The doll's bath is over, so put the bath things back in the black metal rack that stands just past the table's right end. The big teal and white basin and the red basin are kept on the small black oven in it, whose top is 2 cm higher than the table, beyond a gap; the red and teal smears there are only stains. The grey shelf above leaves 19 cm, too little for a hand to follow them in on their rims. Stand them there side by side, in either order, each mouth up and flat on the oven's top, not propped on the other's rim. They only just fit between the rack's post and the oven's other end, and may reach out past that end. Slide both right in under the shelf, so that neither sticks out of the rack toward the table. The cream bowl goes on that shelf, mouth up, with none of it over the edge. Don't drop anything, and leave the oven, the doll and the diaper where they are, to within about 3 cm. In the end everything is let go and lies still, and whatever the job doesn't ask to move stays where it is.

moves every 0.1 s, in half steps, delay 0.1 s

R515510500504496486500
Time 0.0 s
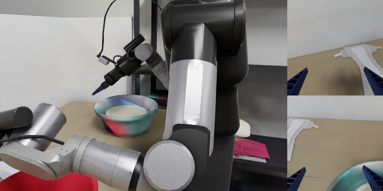C518 R446577500419558508510501599104e550572485 L389577376415526547549502587103e513563333

R530520501508494472500
R532522502509492470494e471482568
R534526502509492468494e478476576
R539532504513492467481
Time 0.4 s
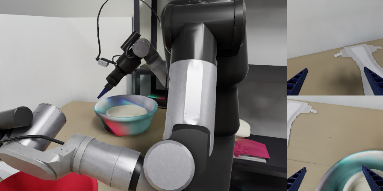C518 R454583501434574508505494600099e546569496 L389577376415526547549502587103e513563333

R540532502513494469484
R545532503513496469476e488440615
R547530504513496469483e485406653
R554530512519494467475
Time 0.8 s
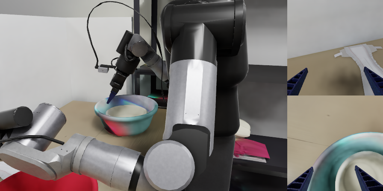C518 R463589501452587513499485599069e541559513 L389577376415526547549502587103e513563333

R554528506517494467483
R554520504516496470484e457410562
R545514505514500477491e459422542
R533510504511500482495
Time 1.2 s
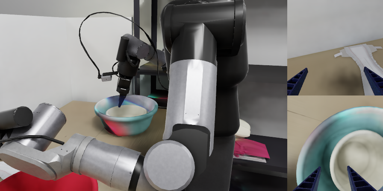C518 R473594501470593520494477597047e535543528 L389577376415526547549502587103e513563333

R518506503505498490500
R516502503506500492500
R521504502505500490500e478464509
R518502503505500490500
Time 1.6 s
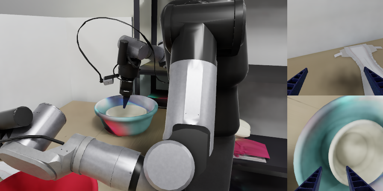C518 R479595501479595525491473596045e530536531 L389577376415526547549502587103e513563333

R513502502506500492500
R512502498505500494500e482476504
R513502500505500494500e483472505
R511500503505500494500
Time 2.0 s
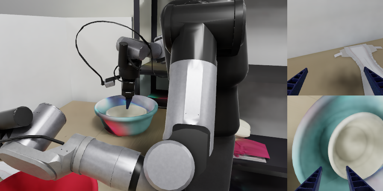C518 R482595501483595528490470595045e527531531 L389577376415526547549502587103e513563333

R511502501503500495500
R506502500
Re487476504
Re489476504
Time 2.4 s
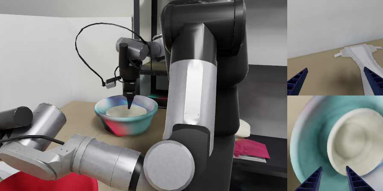C518 R483596501486595529489469595045e526530532 L389577376415526547549502587103e513563333

R497498505
hold
hold
hold
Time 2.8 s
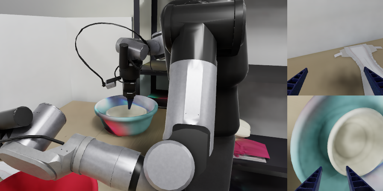C518 R483596501486595529489469595045e525527532 L389577376415526547549502587103e513563333

hold
R497530505
R497560509
R506548505
R504546505e491492499
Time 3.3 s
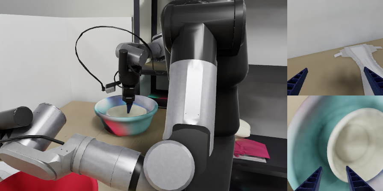C518 R483602503486594530490469594045e526529532 L389577376415526547549502587103e513563333

R497562509e493496498
R500544515
R501536516
R493544525
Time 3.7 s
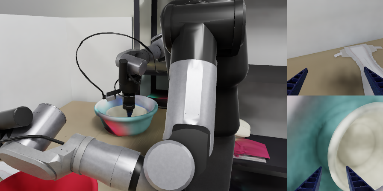C518 R481612505485595529489469595045e526529532 L389577376415526547549502587103e513563333

R498542534501502497494
R498532534501502497494e505496503
R495526531500500500492
R496524535502500499495
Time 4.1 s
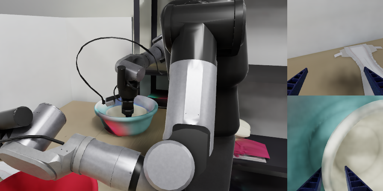C518 R480619510486595529489470595039e528530532 L389577376415526547549502587103e513563333

R498514521502502499463
R502504508502502499465
R501500502500500500479
R503500501500500500483
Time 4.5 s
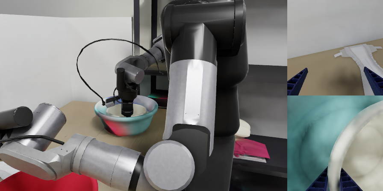C518 R480622514486595530490469594019e528530533 L389577376415526547549502587103e513563333

R503500501500500500482
R500500500500500500482
R500480500
R500462500502500499490
R496432501509498501490
R495412497513498502490
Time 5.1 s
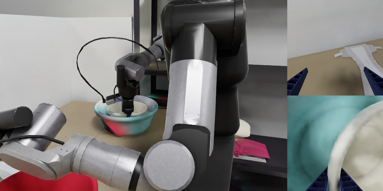C518 R481616514487594532490467594019e528527534 L389577376415526547549502587103e513563333

R493402498516498503490
R493404498516498505490
R496404499516500503490
R495404497516500503490e464448492
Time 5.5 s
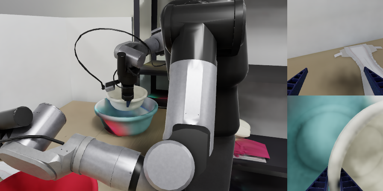C518 R481597514486590542490456589019e524521534 L389577376415526547549502587103e513563333

R492442496509498503490e475460495
R494482502
hold
hold
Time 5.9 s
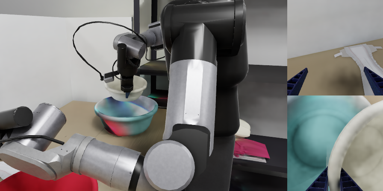C518 R480588514485587547490451587019e520515533 L389577376415526547549502587103e513563333

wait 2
R503494503494502502490
R504486507490504503490
R506478513485506505490
R506474513479506507490e552432532
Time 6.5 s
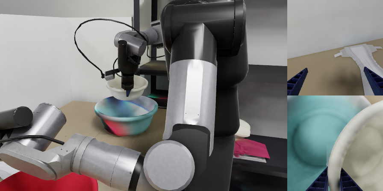C518 R481585515485590541493457590019e526510536 L389577376415526547549502587103e513563333

R520448536483514507490e566414530
R530426556491522505490
R536422566497522503490
R540426567499518503490
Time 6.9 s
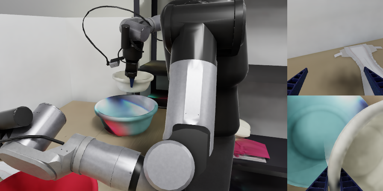C518 R487575524487593535505465594019e538497541 L389577376415526547549502587103e513563333

R548432571501516502490
R550438572501514502490
R543452564501512502490
R537464558501510502490
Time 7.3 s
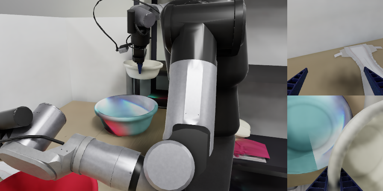C518 R497562539491593536515465593019e556484541 L389577376415526547549502587103e513563333

R535470552501508502490
R522482535501506502490
R523486535500506500490
R531482547500506500490
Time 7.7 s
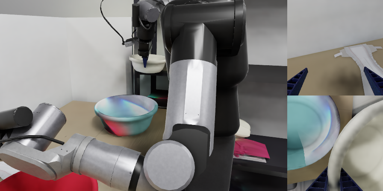C518 R503556548491593537519465592019e566477537 L389577376415526547549502587103e513563333

R540476561500508500490
R524486536
R523490539501506502490
R530492549501504502490
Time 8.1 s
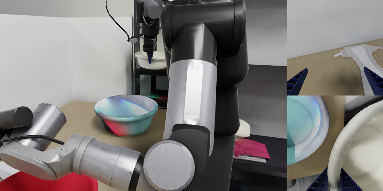C518 R510552557492593537522466591019e574472533 L389577376415526547549502587103e513563333

R541488565502508499490
R525492538500506500490
R523496541500506500490
R531498551
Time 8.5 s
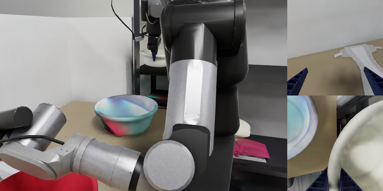C518 R516551566494593537525465590019e578470530 L389577376415526547549502587103e513563333

R541496565500508500490
R523498541501506502490
R523500541501506502490
R529504554
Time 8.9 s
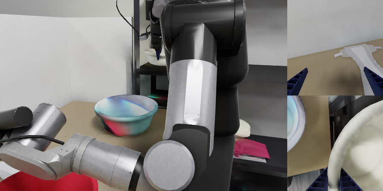C518 R522551577495593537527466590019e581469529 L389577376415526547549502587103e513563333

R540504567500508500490
R524504543500506500490e495492497
R523506541503504501490e493494498
R529510554503504501490
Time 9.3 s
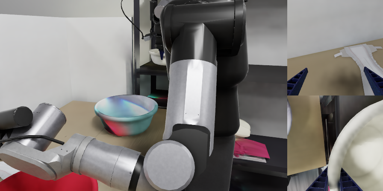C518 R528552586496593537530466589019e581469529 L389577376415526547549502587103e513563333

R539510565500508500490
R523508541
R523508541500504500490
R528514550500504500490
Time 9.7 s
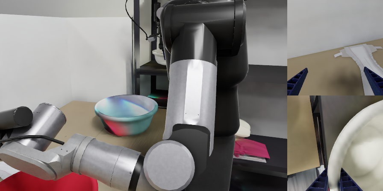C518 R534554596497593537532466588019e580470530 L389577376415526547549502587103e513563333

R534514554502506499490
R525510540
R518508532501504502490
R517508528
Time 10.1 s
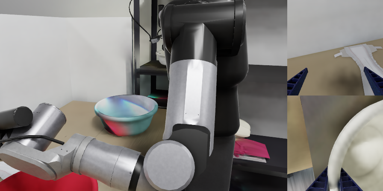C518 R540556605498593537534466587019e578471531 L389577376415526547549502587103e513563333

R516508524
R511506522
R507506517502502499490
R505504515
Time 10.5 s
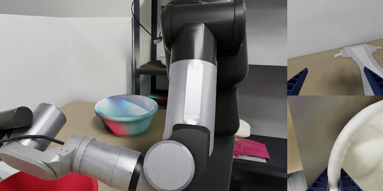C518 R543558609498593537535466587019e577473532 L389577376415526547549502587103e513563333

R503502510
R502504506
R499510504
R501514504
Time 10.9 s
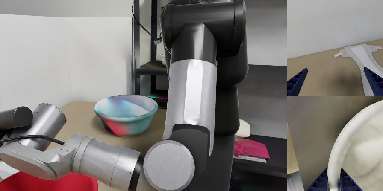C518 R543558610499593538535465587019e577473533 L389577376415526547549502587103e513563333

R501512504
R501506502500502500536
R499502503501502502536
R498502501500500500528
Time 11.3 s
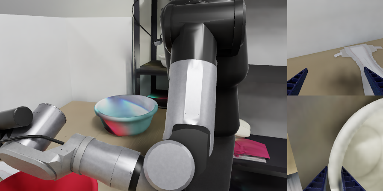C518 R544560611499592538536465586036e576474533 L389577376415526547549502587103e513563333

R498502501500500500509
hold
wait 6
R502460485
R501422468
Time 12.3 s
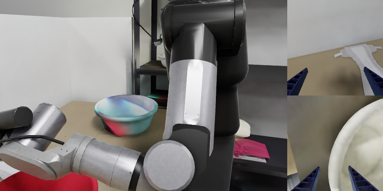C518 R544558610499593538536465586054e577473532 L389577376415526547549502587103e513563333

R484430455498498501500
R467460443497496497500
R472478450496494495500
R469498453496494495500
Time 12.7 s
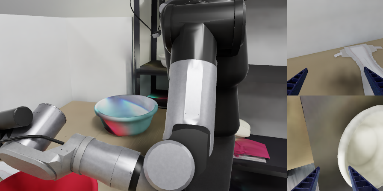C518 R540548601500593537535466587054e580469529 L389577376415526547549502587103e513563333

R463514449496496495500
R456522440494494494500
R473514462496496495500
R474516464496494495500
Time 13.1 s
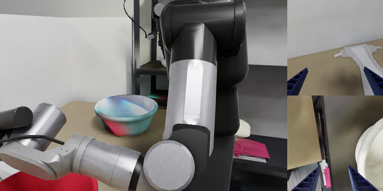C518 R533550592502594534532467589054e578469530 L389577376415526547549502587103e513563333

R469520453496496493500
R456528440494494494500
R474516464497494497500
R476516464499494496500
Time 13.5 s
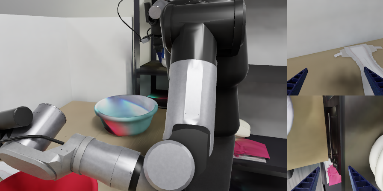C518 R526554583504595532529468590054e575471532 L389577376415526547549502587103e513563333

R469522453498496494500
R460530439494492494500
R478518465497494497500
R478518465499496496500
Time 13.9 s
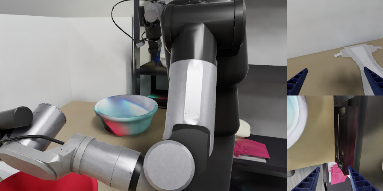C518 R520558574506595530525469592054e571474535 L389577376415526547549502587103e513563333

R470524453499496496500
R462530441496492495500
R478516465499494496500
R476516464499494498506
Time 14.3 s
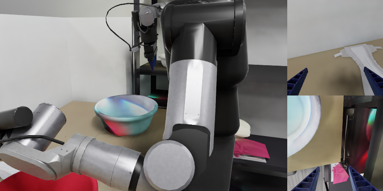C518 R514563566508595529522470593054e566478538 L389577376415526547549502587103e513563333

R472522452499494498506
R464530438497492497500
R480516464
R480514462499494498500
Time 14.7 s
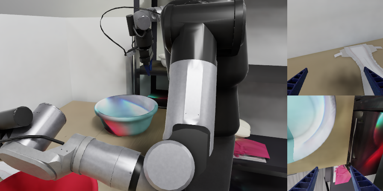C518 R509568556509595529519470594059e560483540 L389577376415526547549502587103e513563333

R474520452501494497500
R468528437499490496500
R480516462499494498500
R482514462502494499500
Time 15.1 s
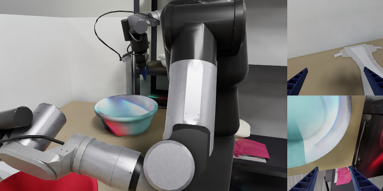C518 R504572547509595529515470594059e552488542 L389577376415526547549502587103e513563333

R476518451504494499500
R471524436499490498500
R484514463499494498500
R485514461501494497506
